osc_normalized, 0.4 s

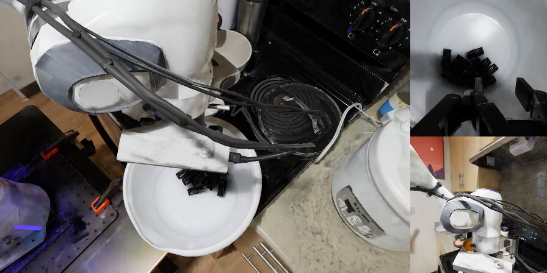R 313 -248 190, -9 -4 -99, -55 83 1, 40. Camera 187 -409 660, 35 29 -89, 65 -76 0

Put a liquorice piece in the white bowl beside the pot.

[-0.045, -0.098, -0.292, 0.042, -0.071, 0.004, 0.04]
